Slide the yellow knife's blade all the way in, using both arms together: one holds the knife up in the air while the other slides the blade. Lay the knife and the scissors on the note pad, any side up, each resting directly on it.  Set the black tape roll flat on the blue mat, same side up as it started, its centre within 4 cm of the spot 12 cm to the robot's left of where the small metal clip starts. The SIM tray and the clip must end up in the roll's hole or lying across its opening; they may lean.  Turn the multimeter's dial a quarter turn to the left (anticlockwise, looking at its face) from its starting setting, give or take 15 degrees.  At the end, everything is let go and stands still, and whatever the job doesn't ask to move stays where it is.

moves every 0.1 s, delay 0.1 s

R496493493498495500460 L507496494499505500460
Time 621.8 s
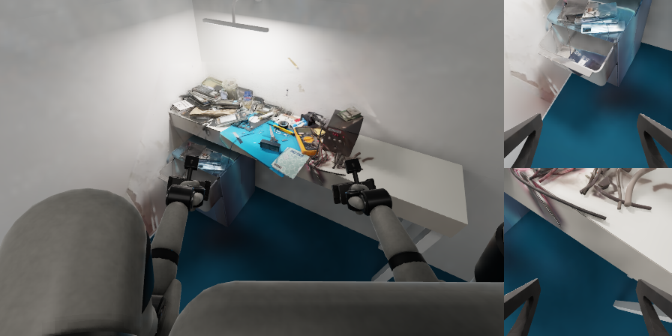C546 R588662382513568573598479503089e578606266 L444661383485567573598522500089e456606266

R494485486496491500460 L515494487497510499460
R492479479494486500460 L522492481495515499460
R492479475492484499461 L526495475494517498467
R496488482494490499477 L518498482496512499483
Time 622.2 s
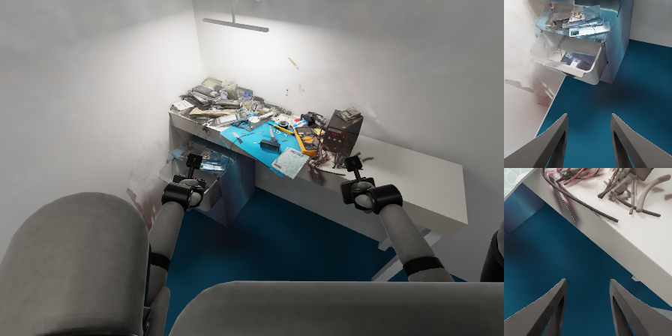C546 R583655377501571570597481518032e584605261 L450656379495569572597522486034e451606262

R496487483495490499492 L516497482496512499495
R490483478493486500500 L523494478495515498500
R495484484495490499500 L518496483496512499500
R496484484495490499500 L517497482495512499500
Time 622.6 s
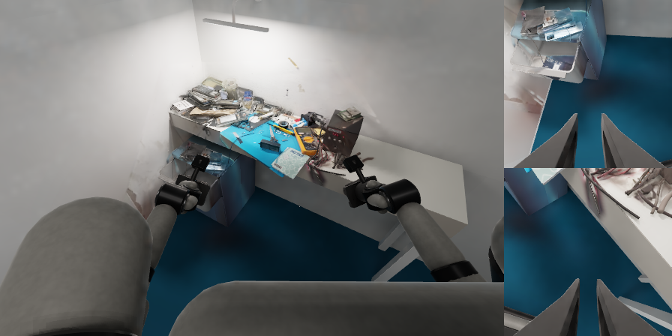C546 R579649369490577563592483535016e594601256 L456652374508572569593521469022e443603257

R492481479493487500500 L523495478494515498500
R495483484496489499500 L519494483496512499500
R499483485496490499500 L517496483496512499500
R494480479494487500500 L523495478495515498500
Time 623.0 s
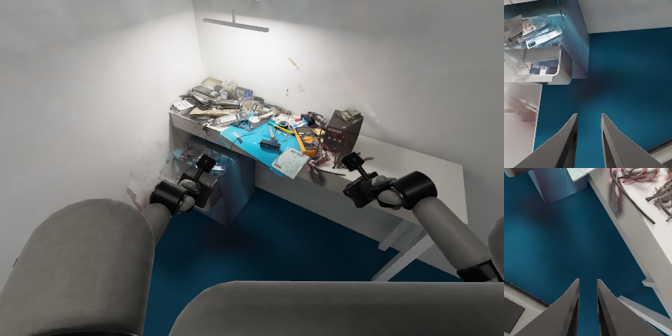C546 R575643362479581556585487551016e602595255 L463648368519575564586518453022e437600255

R496482485496490499500 L518495483496511499500
R498483486495490498500 L517495482496511499500
R494480480493487499500 L523493478494515499500
R497482486496490499500 L518493483496512499500
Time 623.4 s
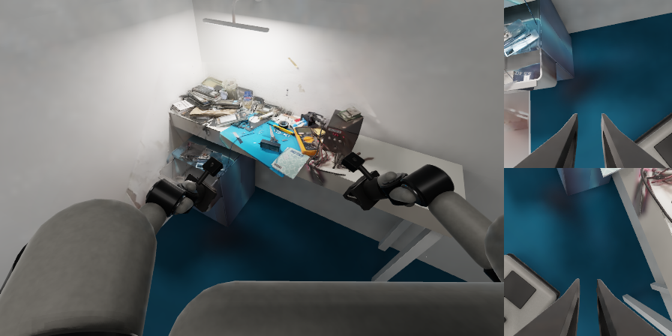C546 R571637354470584544576494565016e609588254 L470646361530578556577515438022e431595254

R498480489497490498500 L516493484496512499500
R493479481494487500500 L521490481495515499500
R495482486496490499500e517471504 L518491486497512499500
R499486491497493498500e514473505 L518490486497512499500
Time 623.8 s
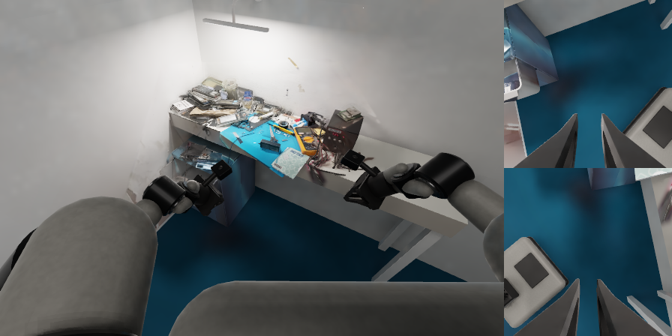C546 R567629347462587533564499577016e615579254 L477642355539581545565510425022e426590255

R499488490497493499500 L521489481496515498500
R499489493498494499500 L519489485497512498500
R501493499500497499500 L514491489498510499500e490482508
R503498501 L516493487497510499500e490481509
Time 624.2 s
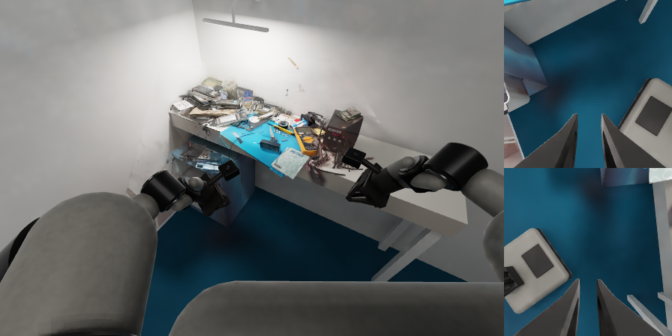C546 R566625344461588527558501582016e619572255 L482639349546582535553506416022e422584257

R502499501e504489503 L514492488498510499500
R502499501e504488503 L511491492499508499500
R505498503 L510496492498506498500
R506498505 L509497493498505499500
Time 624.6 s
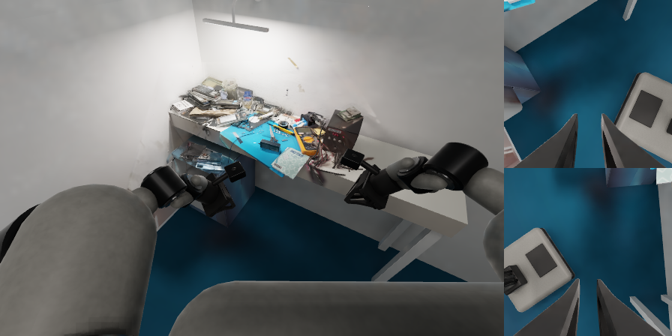C546 R564625342459588525556503583016e620570256 L487636346549582528544504410022e419579260

R504499503 L508496494499505499500e496489506
R502499502 L508496494499505499500e495487507
Re504489503 L506496496499505499500
Re504487503 L505497496499504500500
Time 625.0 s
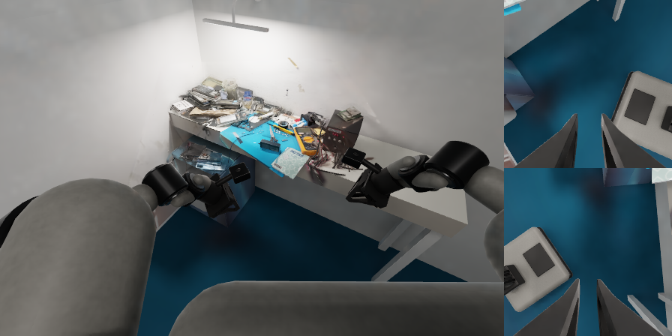C546 R566625343460588526557502582016e620569256 L490635343552582523538502408022e418576261

L506498494499504499500
L504499496
L504499497e499495503
L504500498e499495503
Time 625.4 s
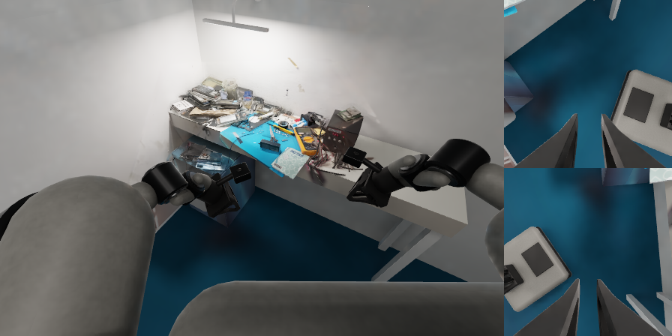C546 R566624344461588526557501582016e621566257 L490634342552583521536501407022e418574262

L502500499
hold
hold
hold
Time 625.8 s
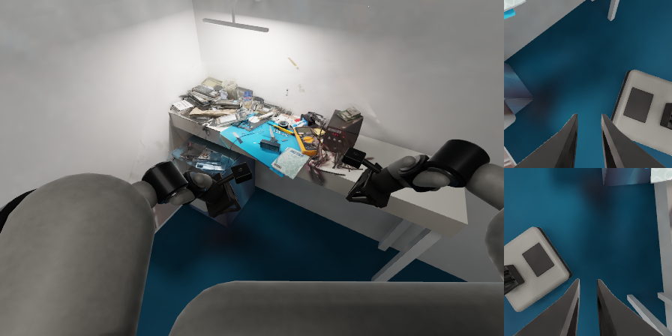C546 R566625343461588526557501582016e621566257 L491634342553582521535501406022e417573263

hold
hold
B505499499
B510499499
B515498499
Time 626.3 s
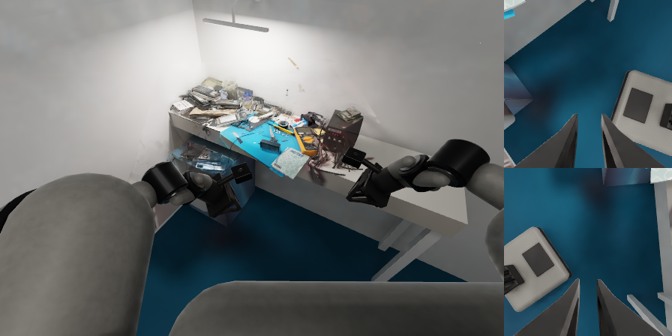C546 R566625344461588526557501582016e621566257 L491634342553582521535501406022e417573263

B518497500
B519497500
B519496500
B519497500
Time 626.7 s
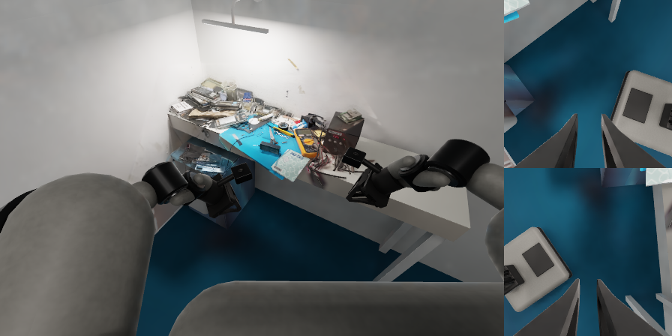C545 R566624347460588526557501582016e622565261 L491634345553582521535501406022e418572266

B519496500
B519497500
B518496500
B518497500
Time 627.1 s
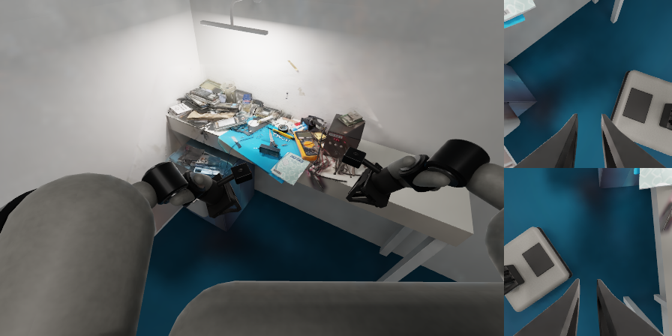C546 R565625344461588526557501582016e619566257 L490634343553582520534501406022e416573264

B518497500
B519497500
B519496500
B519496500
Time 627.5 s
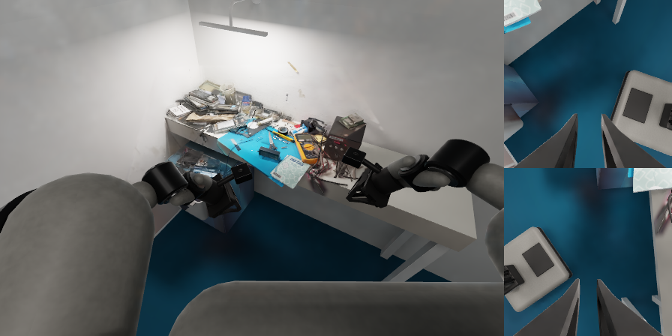C545 R566617341461588527558501581016e620559254 L491627341554582519533501406022e416566263

B519496500
B519497500
B519497500
B519497500
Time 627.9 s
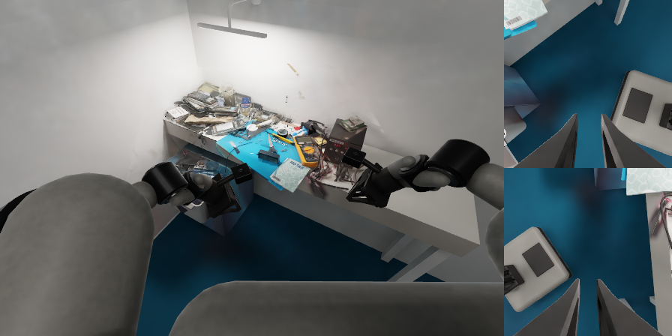C546 R564626341461588526558501581016e618567253 L490635340554582520533501406022e415574262

B518496500
B518496500
B518496500
B519497500
